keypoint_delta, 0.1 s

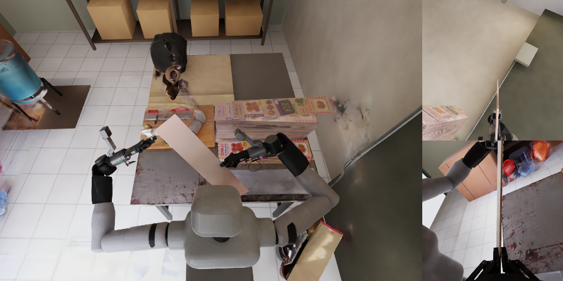R 37 956 443, -90 36 -23, -3 49 87, 2. L -277 833 507, 89 -34 29, 6 -55 -83, 33. Camera 1222, -1 86 52, 100 2 0

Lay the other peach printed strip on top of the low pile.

R546468499504532540508520535 L494502497501498499500504506
